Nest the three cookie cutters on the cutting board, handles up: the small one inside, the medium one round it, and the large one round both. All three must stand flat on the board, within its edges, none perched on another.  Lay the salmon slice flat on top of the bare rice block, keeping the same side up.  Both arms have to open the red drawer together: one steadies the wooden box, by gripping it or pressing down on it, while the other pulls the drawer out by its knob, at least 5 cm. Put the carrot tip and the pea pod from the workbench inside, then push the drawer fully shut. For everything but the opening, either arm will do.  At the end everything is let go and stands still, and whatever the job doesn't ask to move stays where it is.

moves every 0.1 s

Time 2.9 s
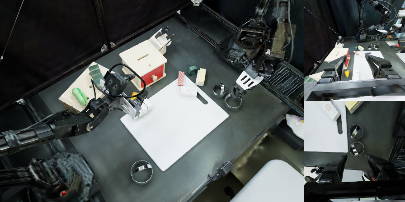C559 R585683368483598506578510562060 L494649359569516571570509429060

R496487502499506499472
R492474505498512497472
R482476508495524494483
R475485510493534492500
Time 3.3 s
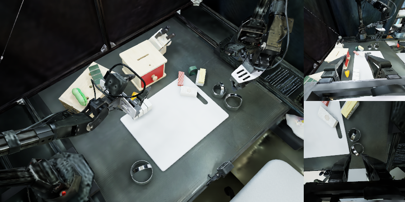C559 R581678371489599506589507545033 L494649359569516571570509429060

R471494512493540491500
R471496512492541491500
R482497506494526495500
R493497502497511498500
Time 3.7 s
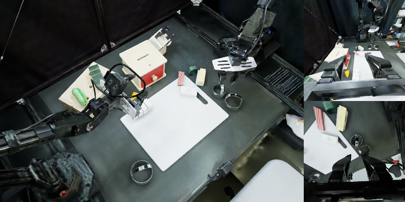C559 R571677376499600502600501505033 L494649359569516571570509429060

R502498499
R502498499
R502498499
R502498499
R501499499
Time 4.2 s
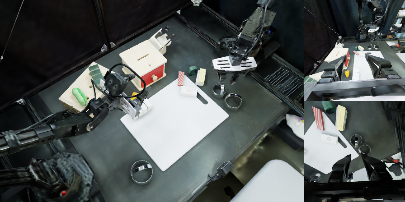C559 R571677376500600501600500504033 L494649359569516571570509429060

hold
hold
R501509511500501500500
R501518523500503500500
R500522522500503500500
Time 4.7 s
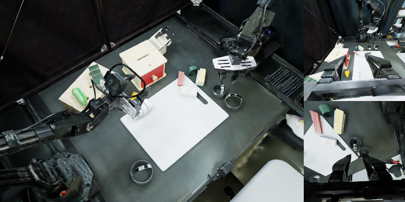C559 R573680380500600501600500503033 L494649359569516571570509429060

R498523515
R498522507
R498524504
R498516503
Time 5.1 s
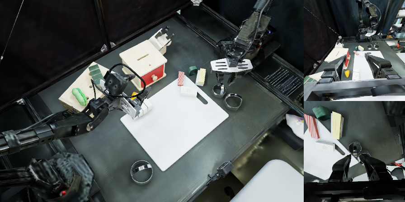C559 R573687382499600500600501502033 L494649359569516571570509429060

R497509502
R498504503
R498503503
R498502503
R497502502
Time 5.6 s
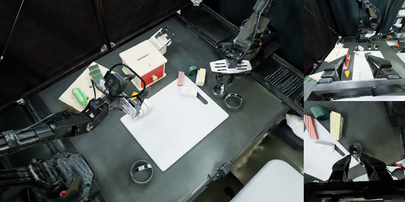C559 R573688382500600501600500502033 L494649359569516571570509429060

R498502502
R499501501
hold
hold
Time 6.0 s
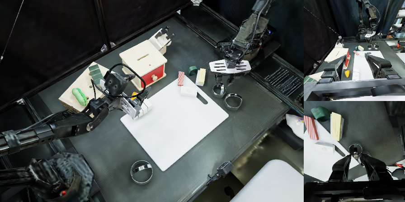C559 R572689382500600501600500502033 L494649359569516571570509429060

R500500501500501500467
R500500501500501500467
R500500500500500500481
R500500500500500500489
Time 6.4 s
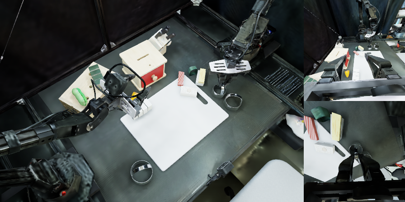C559 R572689383500600501600500502012 L494649359569516571570509429060

R500500500500500500489
R500500500500500500489
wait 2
R500484500
R500468500
R497446496
R496433494
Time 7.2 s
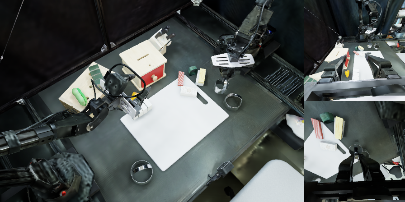C559 R572678383501600502600499502012 L494649359569516571570509429060

R491443488498488501490
R487457483498476500490
R482475477498463500490
R480485474499456500490
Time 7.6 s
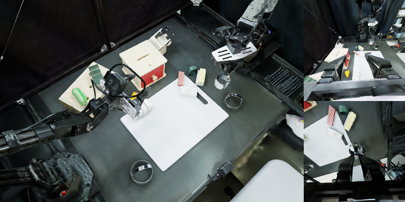C559 R568665378500600501593499536011 L494649359569516571570509429060

R478491471499453501490
R478495470499452501490
R473498465498452501490
R469500462498452501490
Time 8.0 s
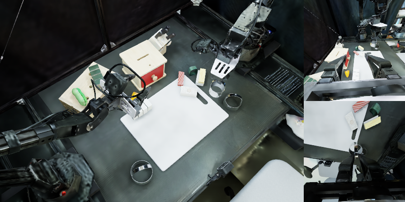C559 R562666368500600501555499583011 L494649359569516571570509429060

R464505456498452501490
R462508451498452501490
R460509448497452501490
R459509448497452501490
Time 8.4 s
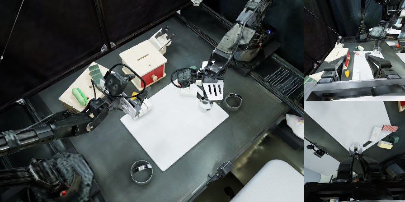C559 R550671353501600501495499600011 L494649359569516571570509429060

R459509449497452501490
R461508449497452501490
R469512459497464502490
R477515468497475502490
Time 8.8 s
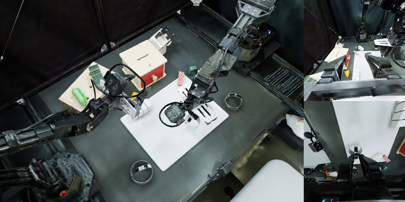C559 R539679340502600501445500584011 L494649359569516571570509429060

R486515480497488502490
R492515487496495502490
R495509492496499502490
R497506494497499502490
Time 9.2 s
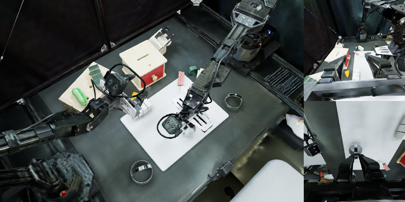C559 R536687337501600500440500580011 L494649359569516571570509429060

R498501497
R499496497
R499496496
R499496497
R499496496
R499496497
R499496497
R499496497
R499496497
R499496497
R499496497498499501521
R499495497498499501521
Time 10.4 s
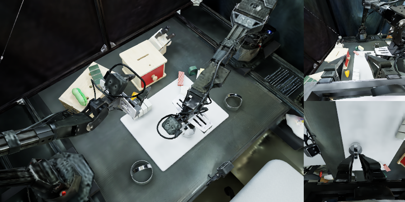C559 R536688337501600500439500580022 L494649359569516571570509429060

R499484497498500501516
R499471497
R513461504497507502500
R526454511496515503500
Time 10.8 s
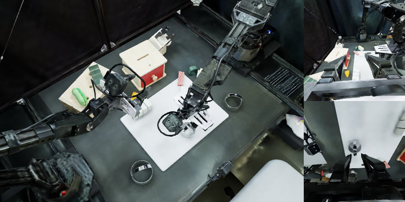C559 R538683339502600501445500583030 L494649359569516571570509429060

R547463522496524503500
R563478528497529502500
R572489531498531502500
R572493534498532502500
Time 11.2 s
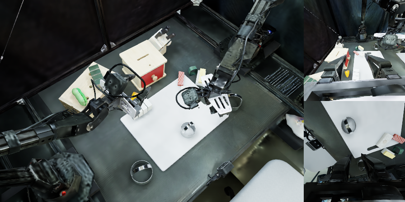C559 R558678349501600501481499598030 L494649359569516571570509429060

R571494536498532502500
R570496536498532502500
R570498537498531501500
R571499538499531501500
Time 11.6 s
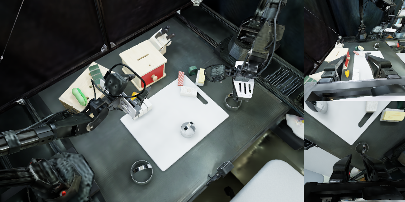C559 R582677361500600500525500597030 L494649359569516571570509429060

R547499524499519500500
R523499511499506500500
R504499502
R501499500
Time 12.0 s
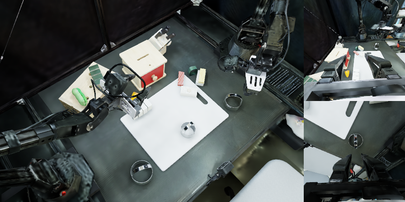C559 R591677365500600500535500594030 L494649359569516571570509429060

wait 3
R490508503500499500500
R480517506500497500500
R480521506
R487522504
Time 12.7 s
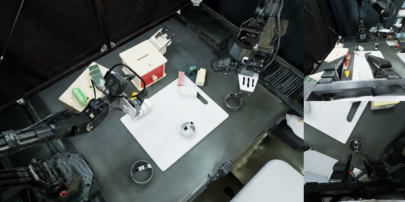C559 R586681367499600499534501594030 L494649359569516571570509429060

R496522501
R498522501
R499515501
R499508501
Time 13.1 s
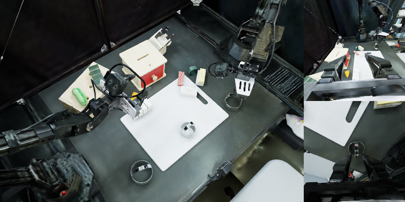C559 R585687367499600499533501594030 L494649359569516571570509429060

R499504501
R499502501
R499502501
hold
hold
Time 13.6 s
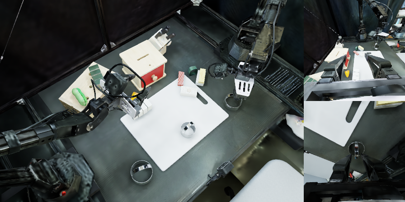C559 R585688367499600499533501594030 L494649359569516571570509429060

hold
hold
hold
R500500500500500500469 L500500500500500500472
R500500500500500500469 L500500500500500500472
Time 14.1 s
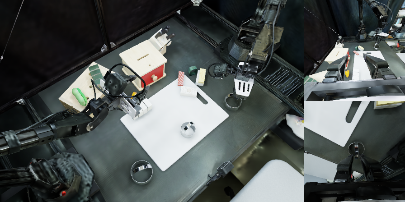C559 R585688367499600499533501594014 L494649359569516571570509429042

R500500500500500500482 L500500500500500500483
R500500500500500500489
R500500500500500500489
R500500500500500500489
hold
L515516482490507505500
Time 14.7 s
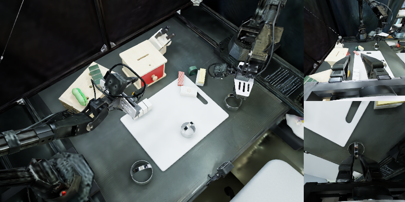C559 R585688367499600500533501594011 L494650358569518570570508429032

L530531465480514510500
R500484500 L539538448474518515500
R500468500 L537538442474519518500
R498445497 L528536436473518520500
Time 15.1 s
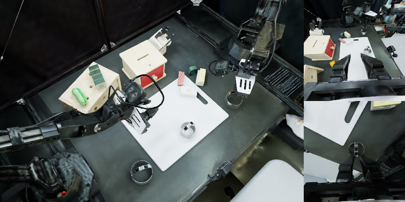C559 R586682368500600501533499594011 L504664341574550545554497416032

R496431494 L519534433473516523500
R483439486498490501490 L505530431477514528500
R471452478498480501490 L495527430480514531500
R454472467498471501490 L480519432483513535500
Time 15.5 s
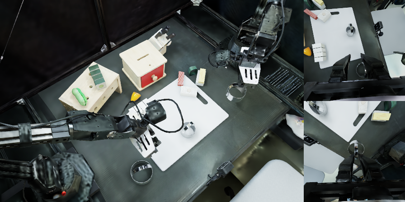C559 R579664364500600500515500599011 L504677316555583514542487410032

R443485460499465500490 L470513434484511538500
R436492456499463500490 L457502440489509542500
R435494454498462501490 L448493445493508544500
R436493454497462501490 L465491467498505529500
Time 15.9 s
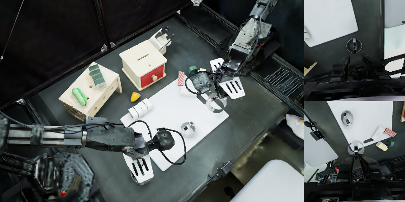C559 R558664351501600501467500594011 L489679296508600498537495407032

R436493454497461501490 L485493486500503513500
R442498458498474501490 L499494498
R448502462498486501490 L502495499
R468499476497495501490 L503496500
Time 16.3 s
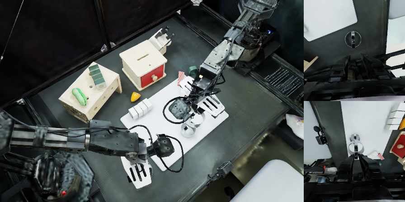C559 R539667339502600501440500580011 L486679294501600498536498407032

R485493487497498502490 L504496500
R495489494497500502490 L502497499
R499489495497499502490 L501498499
R500489495497500502490 L501498499
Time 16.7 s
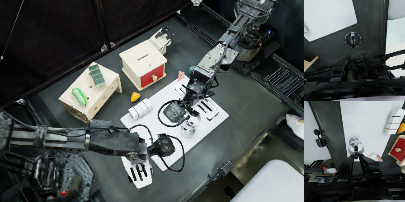C559 R537667338502600501439500580011 L486678294501600498536498407032

R500489495497500502490
R500489496497500502490
R501491497
R501492497
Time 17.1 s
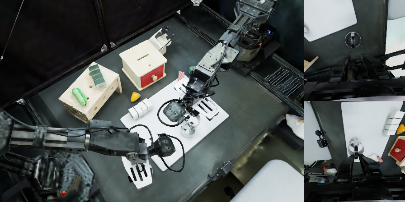C559 R536666337500600500439501580011 L486678294501600498536498407032

R501494498
R501496499
R501498499
hold
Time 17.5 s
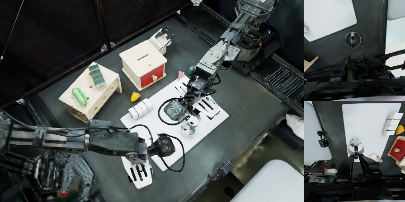C559 R536665337500600498439501579011 L487678294502600498536498407032

hold
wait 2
R502510499
R504521497
R505528498
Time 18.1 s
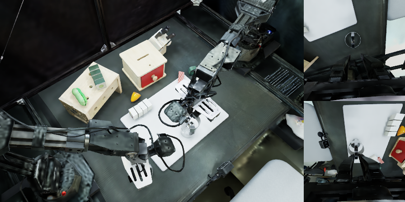C559 R537667336499600497439502580011 L487678294502600498536498407032

R504531501
R503524502
R502517503502500498490
R502512503503500498490
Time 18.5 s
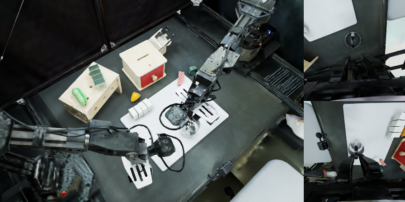C559 R537671335498600496439502579011 L487678294502600498536498407032

R502511503503500498490
R502512504503500498490
R502512503503500498490
R501510503
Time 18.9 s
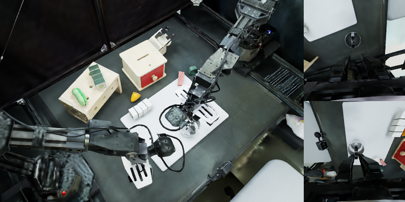C559 R537673336499600498439501579011 L487678294502600498536498407032

R501506502
R501503502
hold
hold
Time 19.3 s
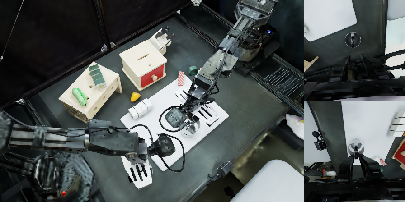C559 R537674336500600499439501579011 L487678294502600498536498407032

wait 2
R500501501
R500502503
R500505503
R499506502
R498507501
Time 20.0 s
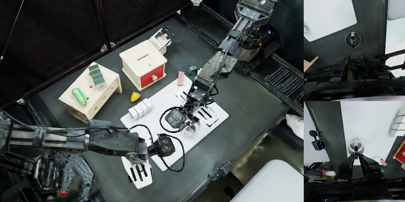C559 R538676337500600499439501579011 L487678294502600498536498407032

R498508500
R499509500
R499510499
R501510497
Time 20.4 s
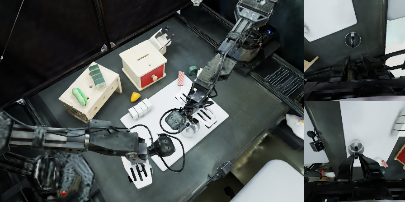C559 R538680337500600499439501580011 L487678294502600498536498407032

R502510496
R503510496
R502511497
R501512498
